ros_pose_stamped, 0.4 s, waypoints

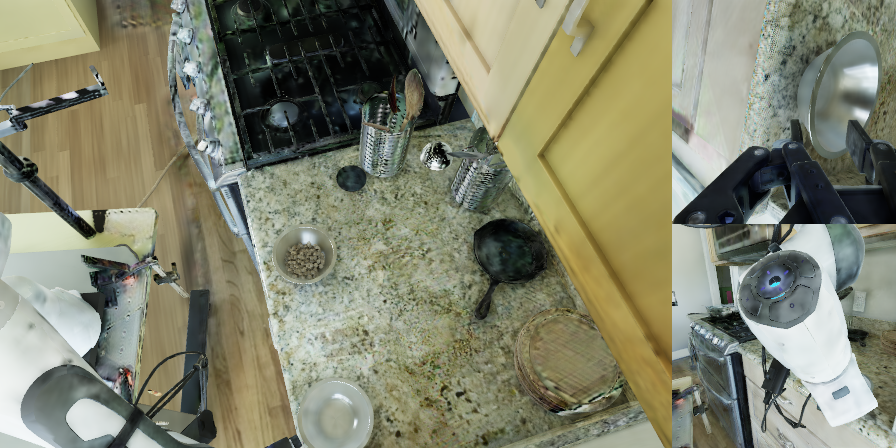R 482 -266 86, 60 32 -73, 64 34 68, 37. Camera 561 -267 945, 4 44 -90, 100 -8 1
pose: {position: {x: 0.4817, y: -0.2662, z: 0.0857}, orientation: {x: 0.479, y: 0.797, z: 0.315, w: 0.189}}
gripper: {position: 0.0373}

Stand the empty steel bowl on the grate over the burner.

pose: {position: {x: 0.5044, y: -0.2579, z: 0.0557}, orientation: {x: 0.478, y: 0.801, z: 0.309, w: 0.184}}
gripper: {position: 0.0383}
